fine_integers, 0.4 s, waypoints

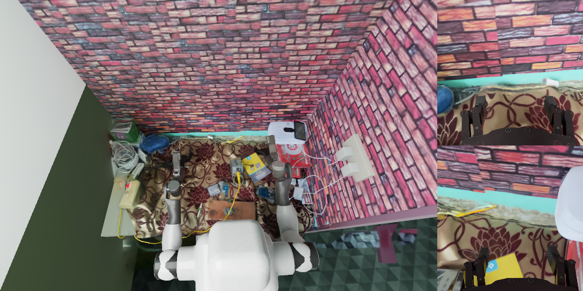R 569 -240 194, 80 8 -59, 12 -99 3, 72. L 571 232 203, 96 -13 -26, -13 -99 -1, 72. Camera 46 36 1285, 45 -1 -89, -6 -100 -2
56880,-24038,19369,-27683,-1846,-14045,7240,57054,23159,20262,24331,-1767,18646,7240

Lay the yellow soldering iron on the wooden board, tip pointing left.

55406,-22995,19078,-27441,-189,-12654,7240,54119,21592,20090,24736,-3840,17588,7240
